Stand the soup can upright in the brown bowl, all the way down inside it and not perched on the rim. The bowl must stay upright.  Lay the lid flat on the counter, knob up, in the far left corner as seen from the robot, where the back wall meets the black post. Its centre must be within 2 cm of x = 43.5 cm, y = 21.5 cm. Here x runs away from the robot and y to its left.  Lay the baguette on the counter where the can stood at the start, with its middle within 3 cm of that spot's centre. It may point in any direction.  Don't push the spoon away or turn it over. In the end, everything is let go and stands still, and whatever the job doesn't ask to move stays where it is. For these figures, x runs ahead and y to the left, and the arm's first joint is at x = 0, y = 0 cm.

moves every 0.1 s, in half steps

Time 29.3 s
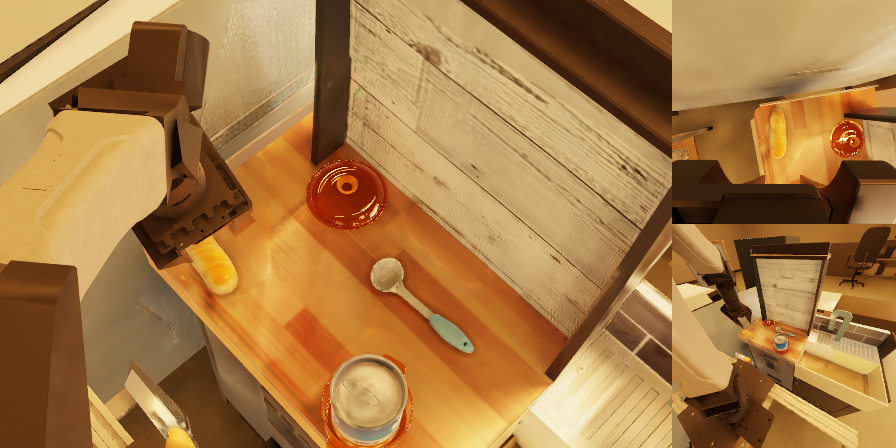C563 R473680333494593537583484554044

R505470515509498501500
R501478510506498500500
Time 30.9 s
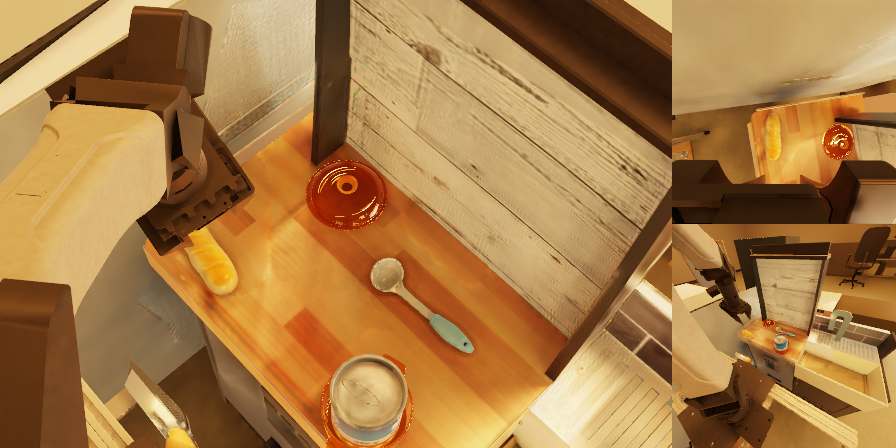C563 R473677335494591540582482554044

done
